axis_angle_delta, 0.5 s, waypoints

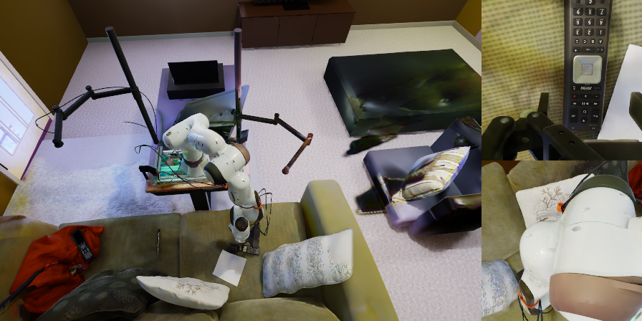R 412 242 73, -1 0 -100, 98 -21 -2, 75. Camera 905 190 1648, -58 5 -81, 9 100 0

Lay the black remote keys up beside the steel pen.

position: 0.6 1.1 -7.4; rotation: -0.39 -0.39 -0.83 1.3; gripper: 7.4
